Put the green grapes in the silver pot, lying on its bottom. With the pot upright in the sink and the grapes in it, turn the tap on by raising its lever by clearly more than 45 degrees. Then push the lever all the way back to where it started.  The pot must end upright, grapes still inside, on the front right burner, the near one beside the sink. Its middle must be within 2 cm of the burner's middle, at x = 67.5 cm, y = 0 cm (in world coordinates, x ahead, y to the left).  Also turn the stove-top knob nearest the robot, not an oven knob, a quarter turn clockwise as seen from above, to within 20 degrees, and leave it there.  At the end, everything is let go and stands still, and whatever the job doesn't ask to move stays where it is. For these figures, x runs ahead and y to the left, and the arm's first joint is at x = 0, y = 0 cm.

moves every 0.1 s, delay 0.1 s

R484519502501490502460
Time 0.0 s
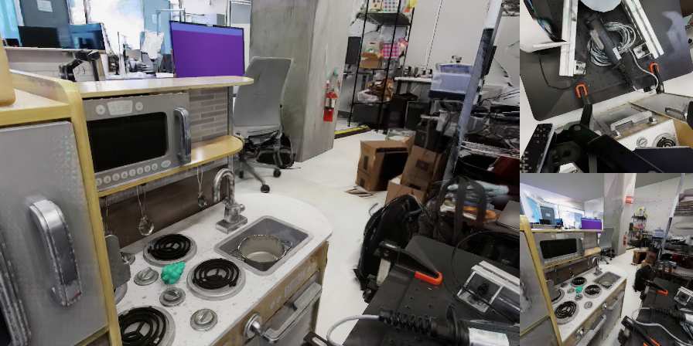C521 R575486354496593464423475442088e632416273

R468538505502480504460
R453556507503471505460
R444566507504467505460
R442568507504465505460
R443567508504465505469
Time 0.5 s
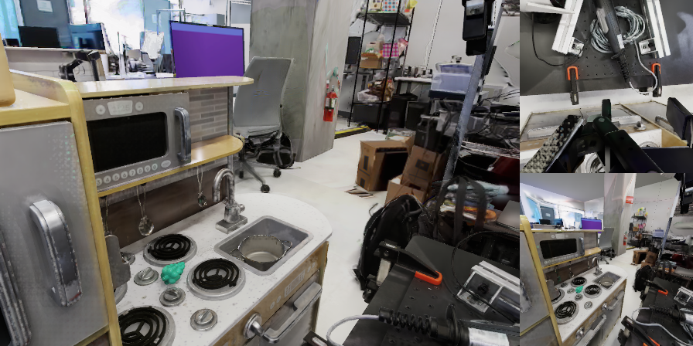C521 R563501355501595468442474423053e628414280

R444565509503465506478
R444565510503465506487
R443564510503465507500
R442565510503465507500
R441565509503465507500
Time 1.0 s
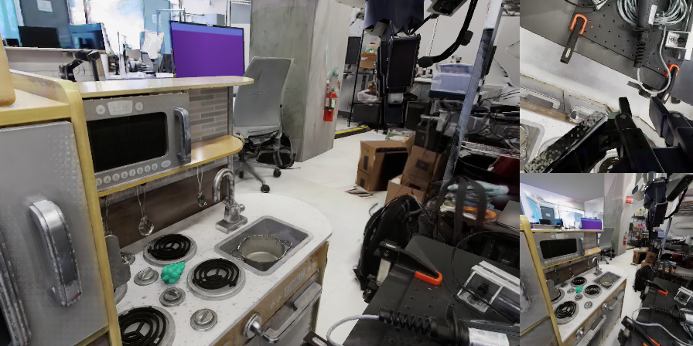C521 R543525358508597475483477404026e612411294

R440565510502466507500
R439565511502466507500
R438564513503466506500
R437565514503465506500
R436566514503465506500
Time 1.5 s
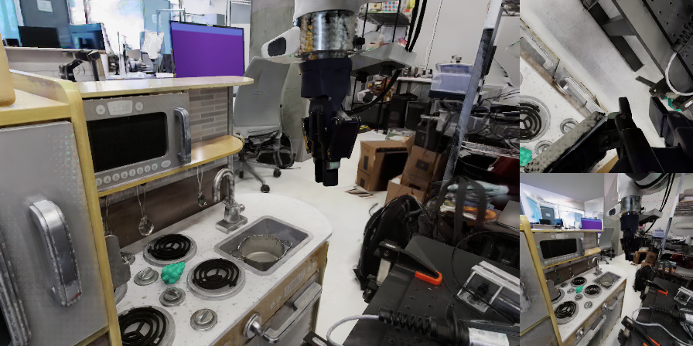C521 R524549360510598484527482406026e589415305

R435567514503465507500
R435567514503465507500
R435568514503466507500
R435568514503466507500
R435568515503466507500
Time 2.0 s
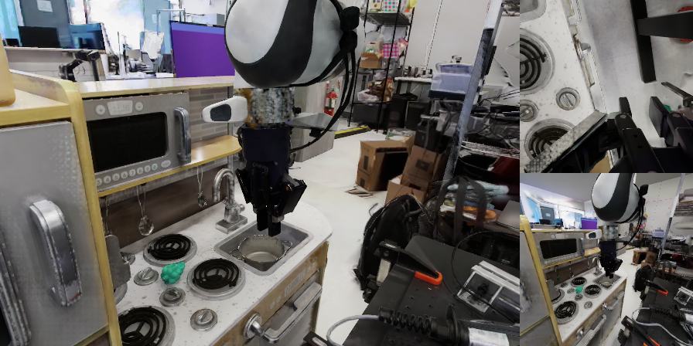C521 R504573363508599493567489426026e566427314

R435568516503465507500
R436568517503465507500
R436569518504465507500
R452550516503475505500
R468531513502485504500
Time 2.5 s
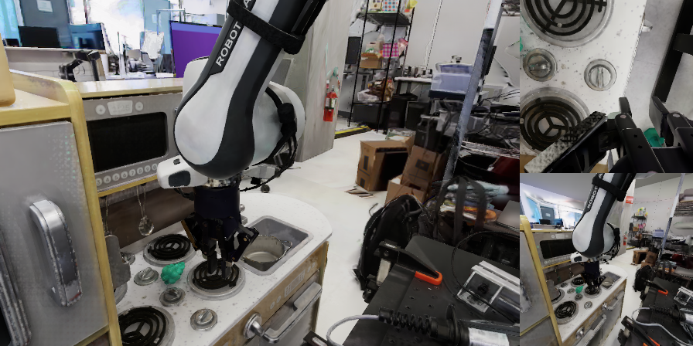C521 R484596365503600499592497460026e550445322

R481514511501492502500
R487502509501496502500
R490497507500497502500
R493497505
R496499503
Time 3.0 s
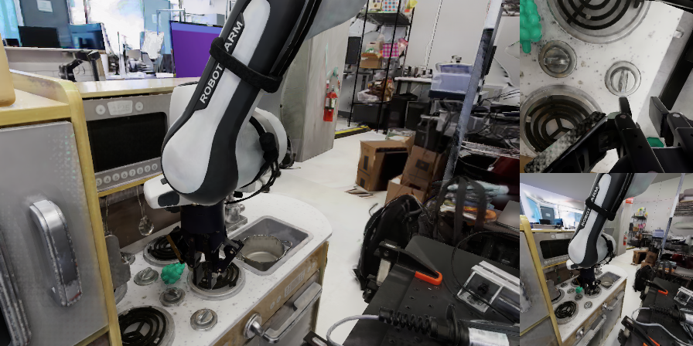C521 R478602368501600500595499468026e546453325

R499500502
hold
R500502499
R500502498
hold
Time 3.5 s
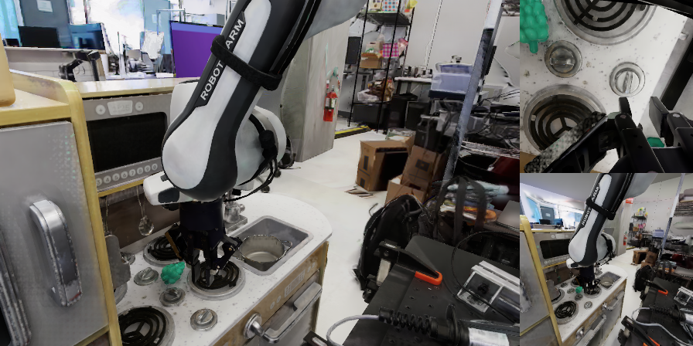C521 R477602369500600500595500469026e546453326

hold
hold
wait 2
R501513500500506499500
R501526500500510499500
R501525500501510500500
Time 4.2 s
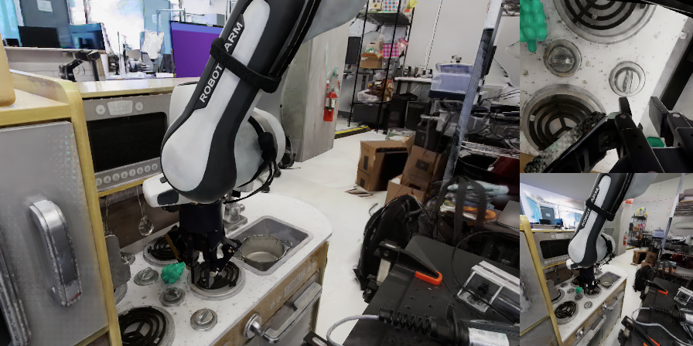C521 R477603368500600499595500468026e546454326

R499530500501511500500
R497529502502512501500
R495527502502512502500
R494522503502510502500
R494519502502508502500
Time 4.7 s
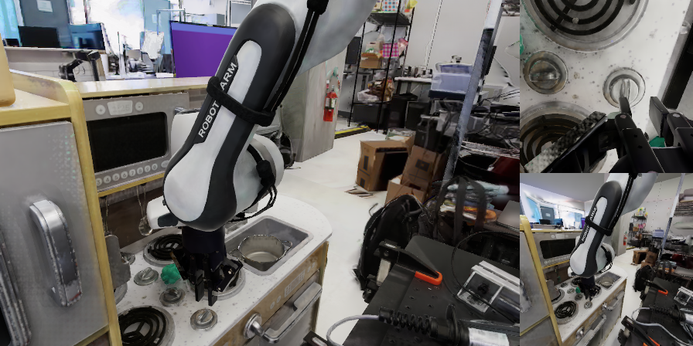C521 R479613368502600498591497459026e543461328

R494516503502507502500
R494513503502506502500
R494511503502505502500
R495510503502504502500
R495511502502504502500
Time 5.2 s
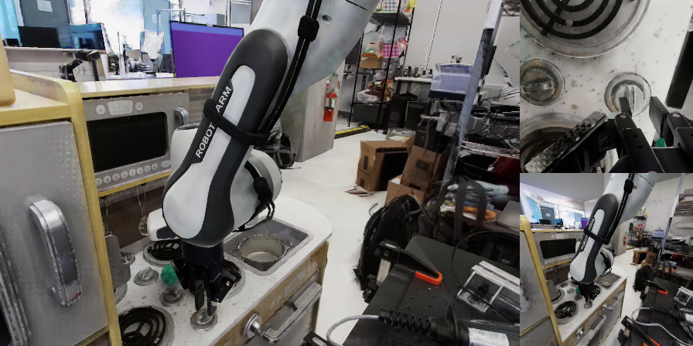C521 R479618368503600498589497455026e541465328

R495511502502504503500
R496511502502504503500
R496508502502504502500
R496505502502503502500
R495502502502503502500
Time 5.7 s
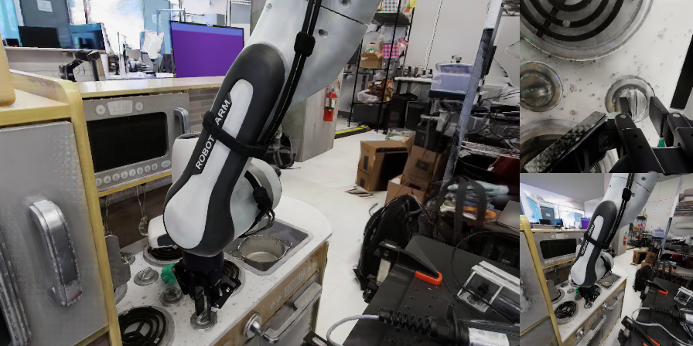C521 R479621368502600498589497454026e541468329

R495501502502503502500
R496501502502503502500
R497501502501503502500
R498501501501503502500
hold
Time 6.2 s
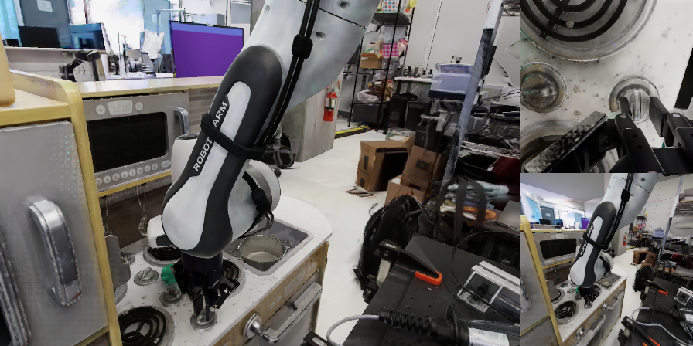C521 R478621368501600499588499453026e540468328

hold
hold
hold
hold
hold
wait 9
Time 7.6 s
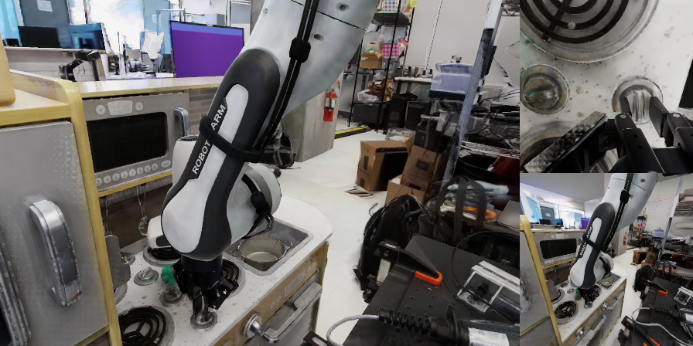C521 R477622368500600500587500452026e540469328

hold
hold
R501499499500500499474
R501499499500500499474
R500499500500500499478
R499500500500500500487
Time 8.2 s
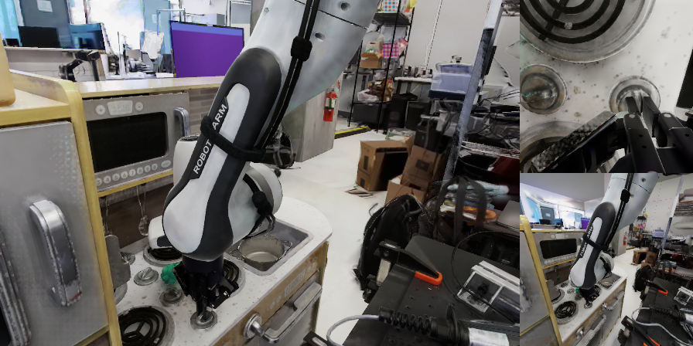C521 R478622368500600500587500452011e540468328

R500500500500500499491
R500500500500500499491
R500500500500500499491
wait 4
R500500500500517499491
R500500500499535499491
R500500499499550499491
R500500500499557500491
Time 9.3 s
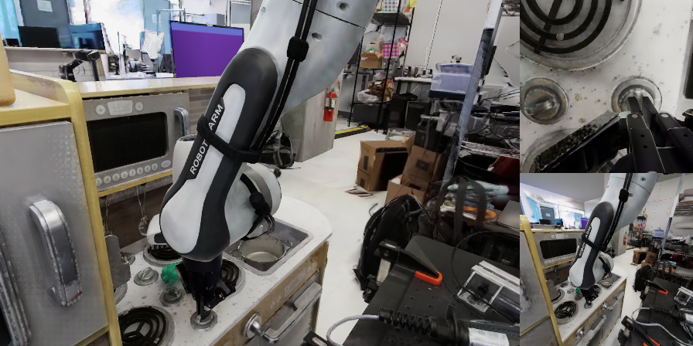C521 R477621368500600500576500435009e539469326

R500500500500559500491
R500500500500560500491
R500500500500561500491
R500500500499561500491
R500500500499562500491
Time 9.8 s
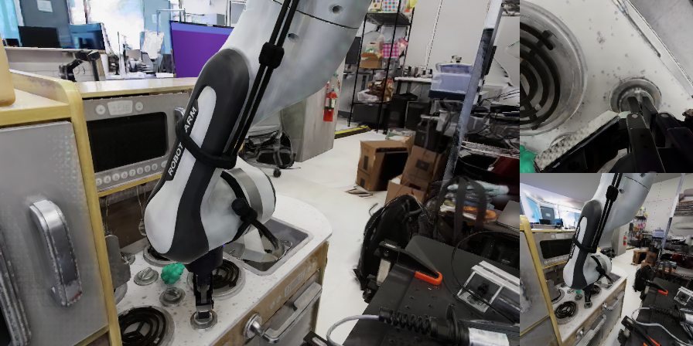C521 R477621368500600500511500401009e535469319

R500500501499562500491
R500500501499544500491
R500500501499525500491
R500500501499511500491
R500500501499505501491
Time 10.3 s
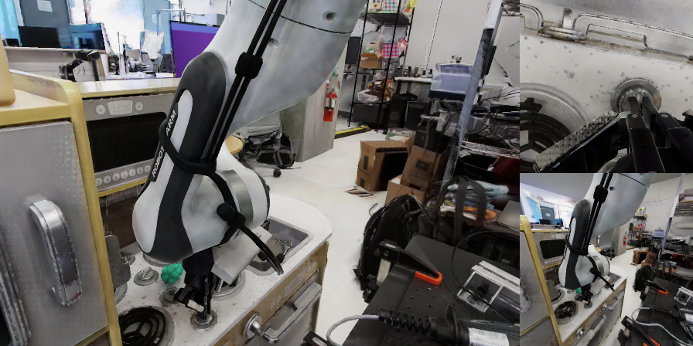C521 R477621368501600500454501411009e533471314

R500500501499503501491
hold
hold
R500489501500500500540
R500477501500500500540
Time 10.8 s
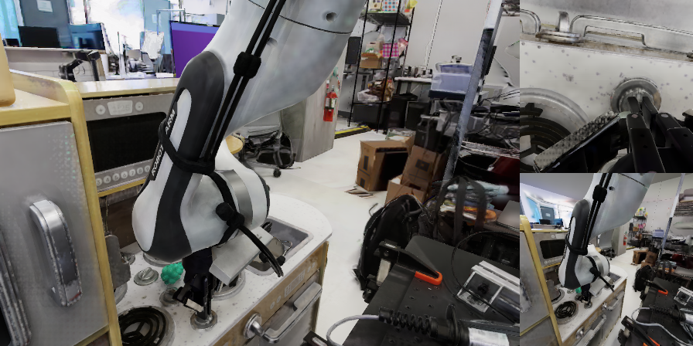C521 R478621368500600500451500413010e533470314

R497469505500504501540
R495464507501508503540
R494469511501518505532
R494477513501526507523
R493484516501531508514
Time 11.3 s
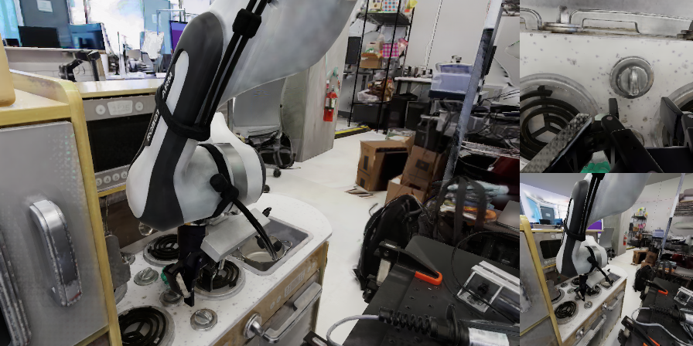C521 R474612371497600499441497419050e534465313

R492489519502534509506
R489491522502535509500
R487491525503536510500
R485491527504536510500
R483490528504537510500
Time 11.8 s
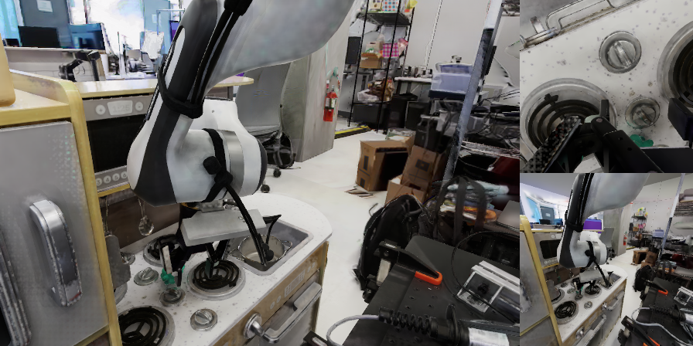C521 R471607376488599501413489452060e535464313

R483491529504537510500
R482492529504537510500
R482493530505536510500
R482495530505536510500
R482497531506537509500
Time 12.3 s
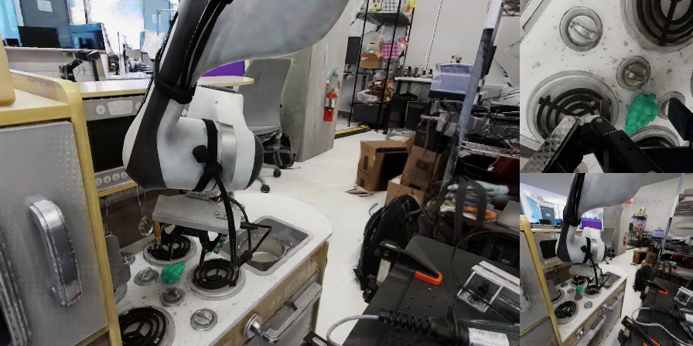C521 R465602384478597508402478496060e535464312

R483499531506537509500
R487502525506526506500
R491505519506515504500
R495506515505507502500
R498506514505503501500
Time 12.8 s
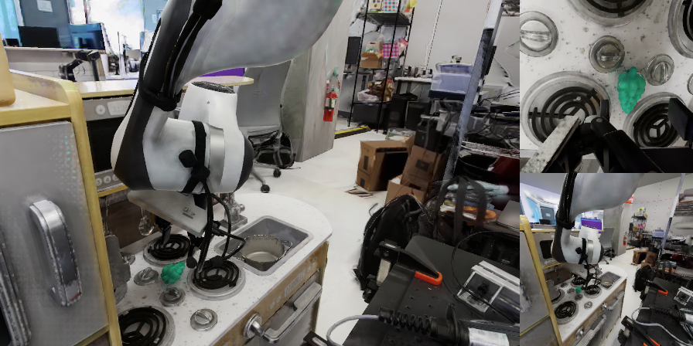C521 R460600389475595517409471529060e532467309

R499505513505502501500
R499505512505501501500
R499505509504501500500
R499505506
R499503503
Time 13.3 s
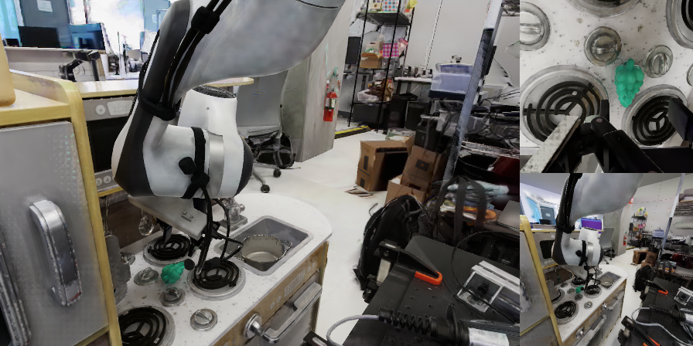C521 R460601392475595521410470531060e532469309

hold
hold
R500498500
R501498499
R502499499
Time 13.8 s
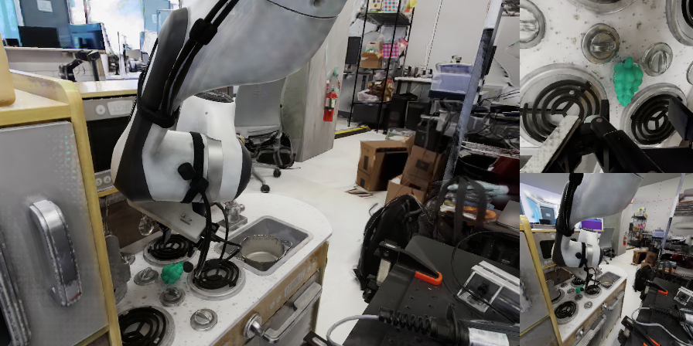C521 R460601393475594522410469530060e531471309

R502499498
R502499498
R502499498
R502499498
R502499498
R502499498
R502499498
R502499498
R502499498
R502499498
R502499498
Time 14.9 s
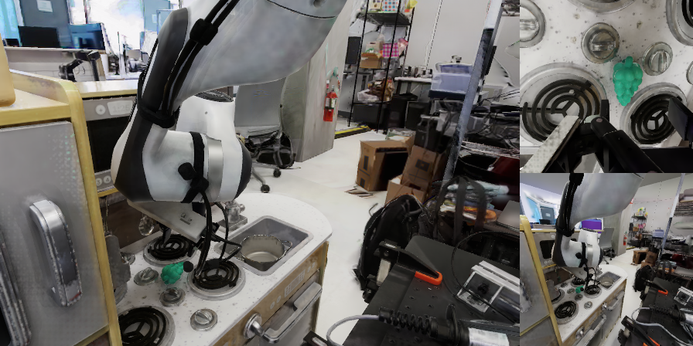C521 R460601393475594522410469530060e531471309

R501499498
R501498499
R500499499
hold
hold
hold
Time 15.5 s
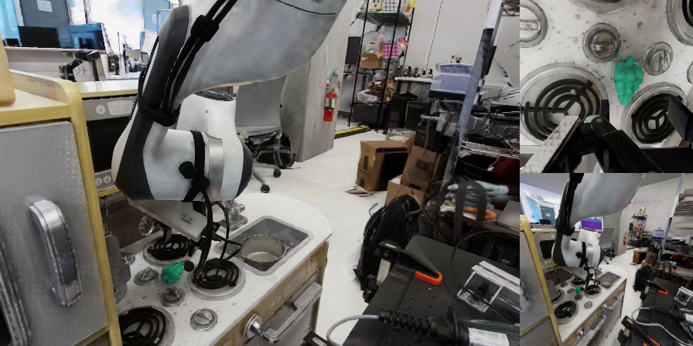C521 R460601392476594522410470530060e531470309

hold
R495514503499502501500
R490528506499505502500
R490528507499505502500
R486536511500505502500
R484538513500505503500
R483535514500504503500
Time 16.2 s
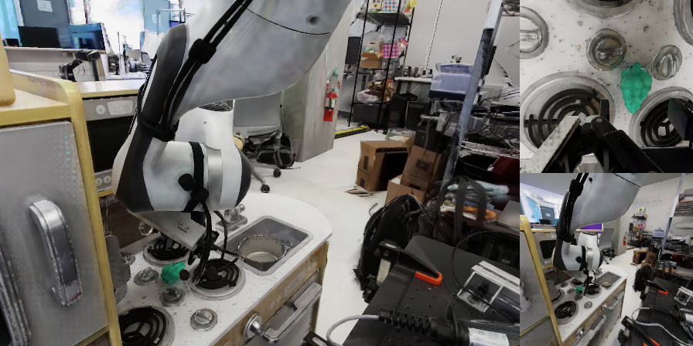C521 R460606392477595521411470535060e531474310

R483534514500503503500
R483530514501501503500
R483527512
R485522510
R487520509
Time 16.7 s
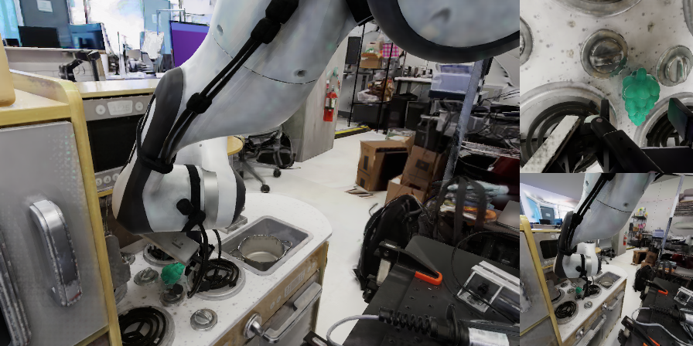C521 R458614394477595522412470538060e530483312

R488519509
R488518509
R489519509
R489520508
R490519508
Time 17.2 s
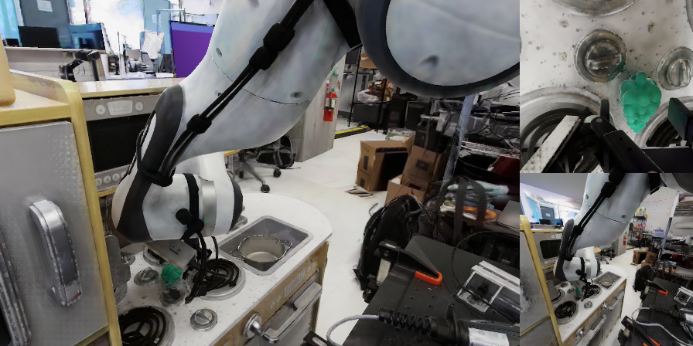C521 R456618395476595522413469538060e529487313

R490516507
R491513506
R492511505
R493510505
R493510505
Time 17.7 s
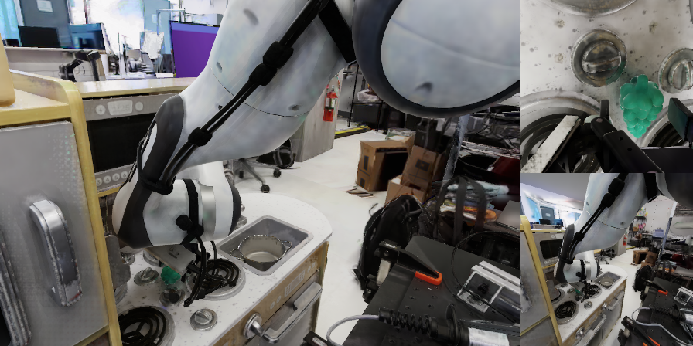C521 R455620396476594522413469538060e530490313

R494509505
R495506503
R497505502
R500503501
R501502500
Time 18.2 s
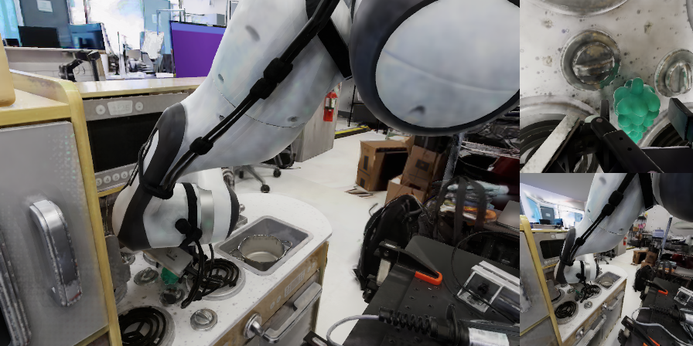C521 R453622397474594522413468537060e530493315

R502501500
R503500500
R503499500
R503499500
R503499500500501499460
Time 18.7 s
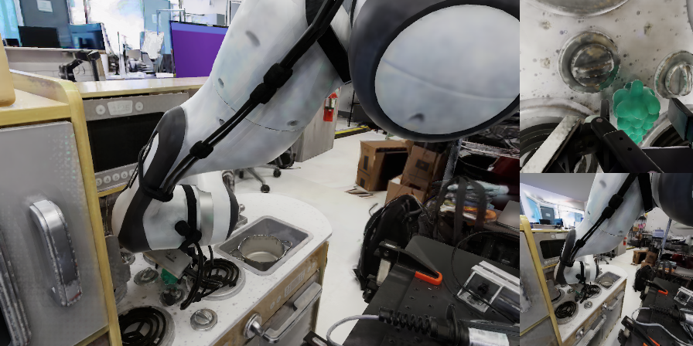C521 R453622397474594522413467537060e530494315

R503499500500501499460
R503499500500500499460
R502494498500500500460
R501494497500500500460
R500494497500500500460
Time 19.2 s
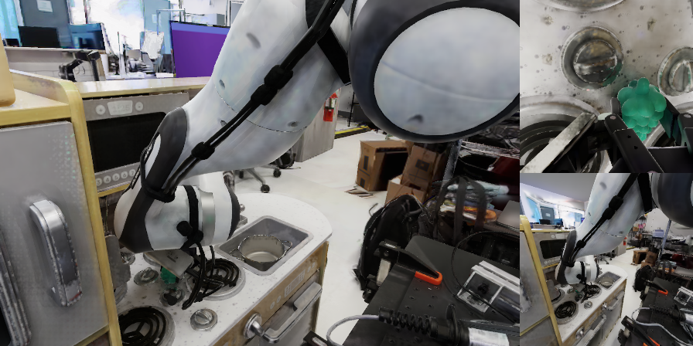C521 R454623398475594522413468538041e530494315

R500494496500500500460
R500494496
R500494496
R500494496
R500494496
R505478493
R508463489
R516451491500498499490
R523446493500495499490
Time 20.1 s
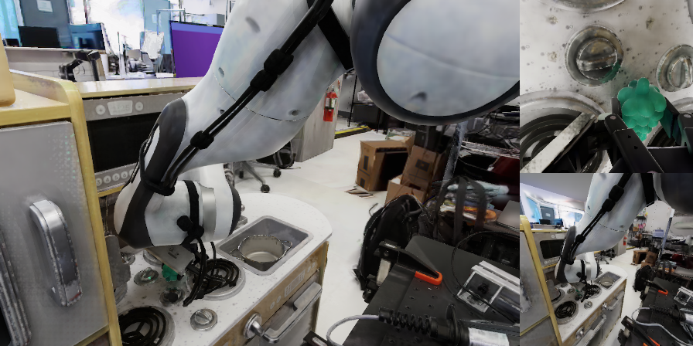C521 R455619397475594523413468538041e530490315

R534458504500489497490
R542471513499485495490
R540484516499484495490
R540493521499483495490
R539497522498481494490
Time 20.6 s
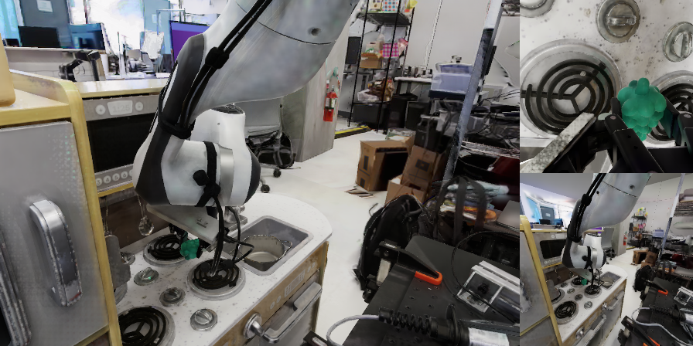C521 R467608400477595520408472527041e533474317

R535497522498481495490
R534497524498481495490
R534496525498481495490
R532496524499481495490
R533496525499481495490
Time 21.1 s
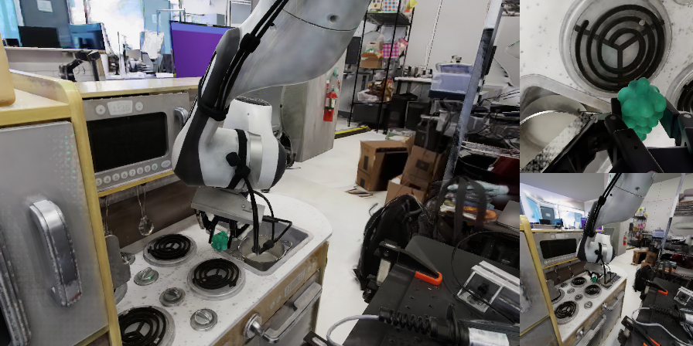C521 R482608410482597515402481507041e538471326

R534496525499480495490
R532496524498481495490
R533496526498481495490
R532496527498481496490
R530497526499482496490
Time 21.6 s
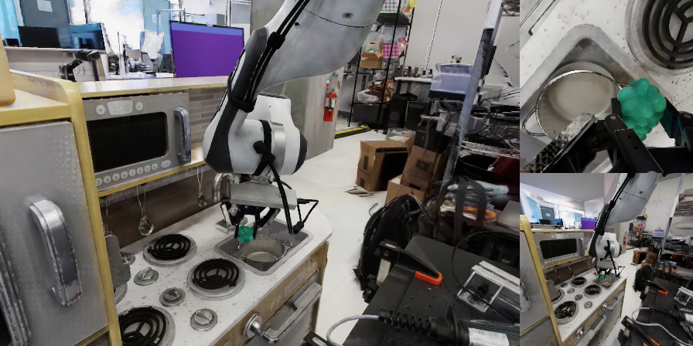C521 R496609418487599511402489485041e543469333

R520497521499487498490
R514497518499489498490
R510497516499489499490
R508497516500490499490
R507497516500491499490
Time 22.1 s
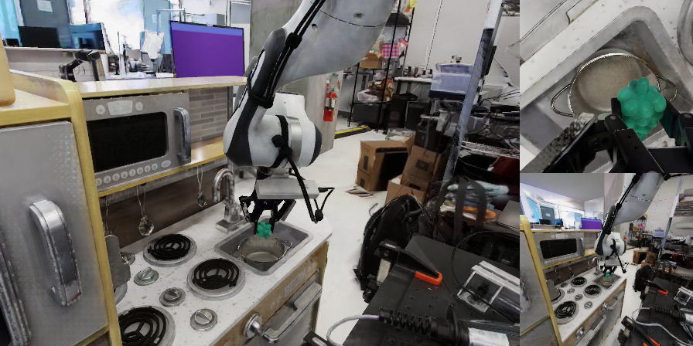C521 R506609424491599508405494471041e547469338

R506497516500492500490
R504497515499493500490
R503497514499494500490
R502497514499494500490
R502497514500494500490
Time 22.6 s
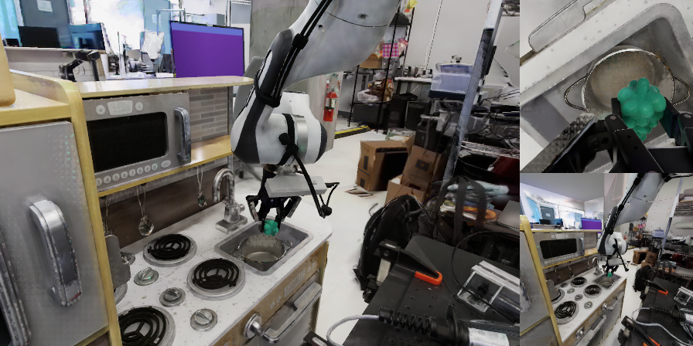C521 R510609427492599507407495464041e548469340

R501498514500495500490
R500498512500496500490
R498498511500497501490
R496498510
R496498509
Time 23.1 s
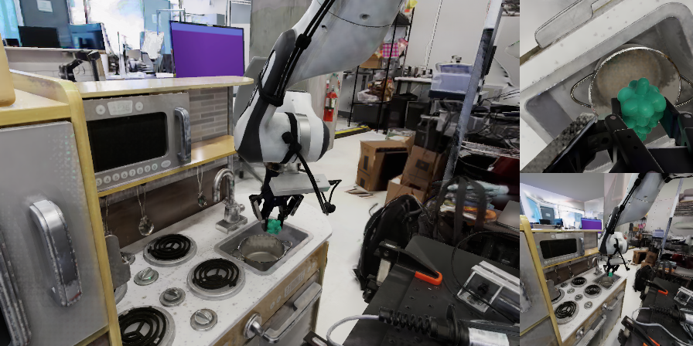C521 R512609428493600507408496461041e549469341

R495498509
R495498509
R496499508
R497500506
R499502504
